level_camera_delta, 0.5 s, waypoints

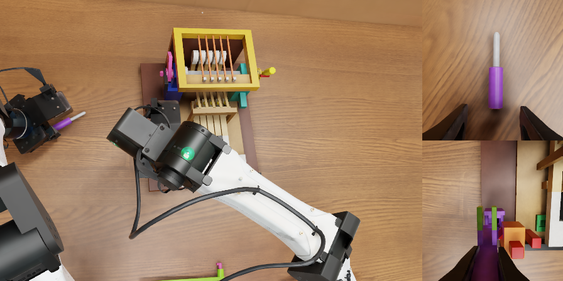R 62 706 178, -3 96 28, 99 0 11, 18. L -167 826 259, 40 87 30, 58 1 -82, 45. Camera 860, 22 93 28, 97 -23 0

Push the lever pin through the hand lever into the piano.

R500500500500500500482 L508515505498500499501
